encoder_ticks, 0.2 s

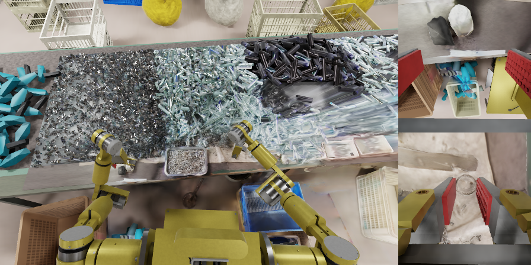R joints -44 105 -133 59 22 -102 -29, 538 -184 39, -1 0 -100, -96 26 1, 24. L joints -121 -83 107 -115 -25 143 -32, 402 440 132, -4 0 -100, 2 -100 0, 83. Camera 48 33 1249, 46 0 -89, 3 -100 1
1547,3237,531,2716,2299,885,1715,24,672,1099,3266,737,1768,3678,1679,83

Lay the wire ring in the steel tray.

1587,3241,466,2718,2364,872,1668,21,672,1099,3266,737,1768,3678,1679,83
